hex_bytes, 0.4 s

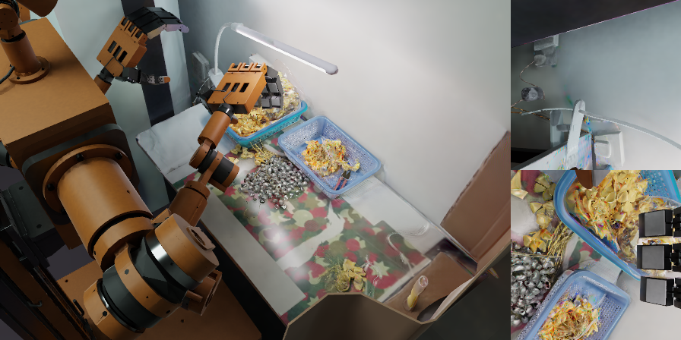R -34 907 983, 13 99 -4, -96 12 -27, 60, tips -130 -49 135, -161 -117 132, -139 -146 130, -116 -172 117. L -291 885 1194, 46 82 35, 1 -39 92, 121, tips -132 38 143, -217 178 106, -192 209 104, -161 233 94. Camera 1049, 0 76 65, 100 0 0

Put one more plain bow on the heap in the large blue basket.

B14BE79B169376099F78F800800800800800800800800800800800800800800800800800800000800800800800800800800800800800800800
